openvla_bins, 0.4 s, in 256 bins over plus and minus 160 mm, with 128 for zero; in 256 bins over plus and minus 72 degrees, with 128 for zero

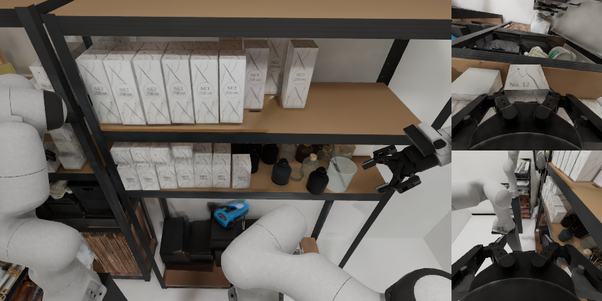R 424 79 740, -77 48 42, 1 -66 76, 85. L -840 44 1174, -6 34 94, -99 7 -9, 76. Camera 869, 0 -75 -66

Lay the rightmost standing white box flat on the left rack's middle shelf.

128 128 128 128 128 128 255 127 128 127 128 127 128 255
